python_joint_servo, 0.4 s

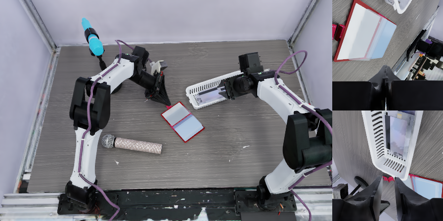R joints 9 94 66 -30 -5 83, 394 -185 120, 51 17 -84, -80 -26 -54, 17. L joints -21 132 105 -53 52 -15, 363 22 87, -18 -78 -60, -10 -60 80, 0. Camera -166 14 960, 49 2 -87, -1 -100 -2
right.servo_j([0.163, 1.647, 1.157, -0.520, -0.082, 1.449])
right.gripper.move(0.017)
left.servo_j([-0.359, 2.301, 1.825, -0.918, 0.905, -0.254])
left.gripper.move(0.000)

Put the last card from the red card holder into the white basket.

right.servo_j([0.162, 1.629, 1.175, -0.536, -0.097, 1.435])
right.gripper.move(0.018)
